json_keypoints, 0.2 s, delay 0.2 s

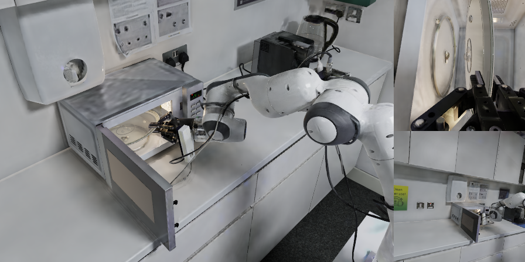R 846 138 126, 87 46 -17, 15 8 99, 12. Camera -11 796 879, 56 -58 -58, -72 -69 0
{"arm": {"points": [740.8, 83.7, 146.5, 843.2, 137.3, 110.4, 848.0, 139.7, 142.2]}}

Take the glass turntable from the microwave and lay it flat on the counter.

{"arm": {"points": [741.5, 83.5, 145.7, 845.2, 137.1, 115.9, 848.2, 138.6, 136.0]}}
